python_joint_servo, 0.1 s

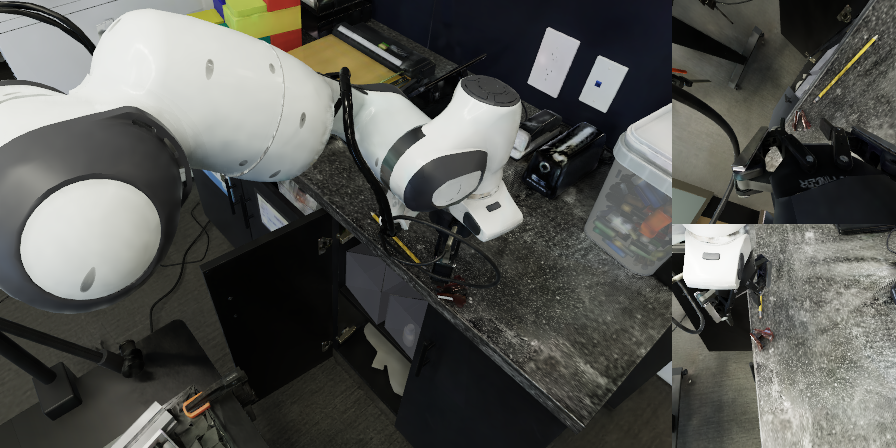R joints 23 42 -24 -88 20 128 47, 706 53 99, 0 1 -100, 81 59 1, 65. Camera 275 -223 763, 39 52 -76, 80 -60 0
arm.servo_j([0.405, 0.738, -0.415, -1.541, 0.342, 2.227, 0.827])
arm.gripper.move(0.065)

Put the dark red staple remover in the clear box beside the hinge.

arm.servo_j([0.328, 0.827, -0.389, -1.393, 0.327, 2.175, 0.702])
